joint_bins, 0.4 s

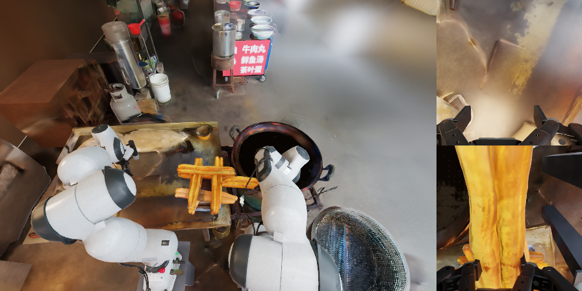R joints -31 -33 21 -161 40 120 61, 339 -230 245, 5 37 -93, -99 14 0, 52. L joints 1 -6 31 -138 5 133 86, 406 504 232, 0 1 -100, -85 -53 0, 90. Camera -120 -38 1156, 62 2 -78, 4 -100 0

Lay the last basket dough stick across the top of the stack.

145 123 141 126 144 131 139 150 128 128 128 128 128 128 128 255
